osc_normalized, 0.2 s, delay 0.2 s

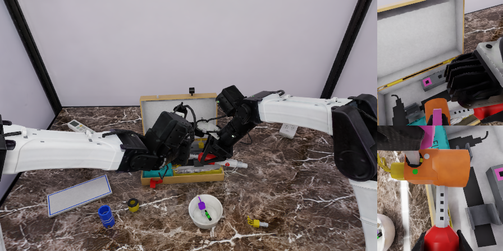R 357 -45 91, -3 61 -79, 98 -14 -15, 30. L 355 30 151, 79 -24 -56, -32 -95 -3, 7. Camera -169 -1 663, 76 0 -65, 0 -100 -1

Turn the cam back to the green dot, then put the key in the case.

[-0.004, 0.004, 0.003, 0.000, 0.000, 0.000, 0.63, -0.006, 0.001, -0.002, -0.048, 0.001, -0.189, 0.97]
